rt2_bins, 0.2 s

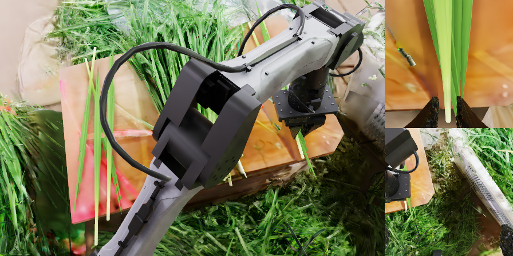R 270 -248 309, 46 2 -89, 3 -100 0, 94. L 303 -107 34, -21 -2 -98, 15 -99 -2, 18. Camera -7 16 688, 43 12 -89, 5 -99 -10

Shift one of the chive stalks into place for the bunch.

0 128 128 128 128 128 128 0 128 128 125 128 128 128 210
